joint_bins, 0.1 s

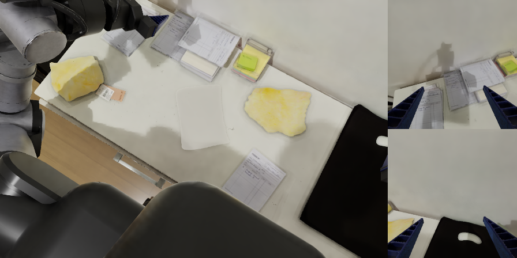R joints 3 -37 -30 -137 -59 56 -95, 443 -317 183, 94 26 -24, 27 -96 0, 103. L joints -15 48 30 -132 58 87 83, 443 323 183, 81 -20 -56, -25 -97 -2, 103. Camera 139 25 699, 20 12 -97, 51 -86 0

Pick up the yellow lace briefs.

128 124 129 132 119 127 119 255 124 131 122 126 125 134 119 255
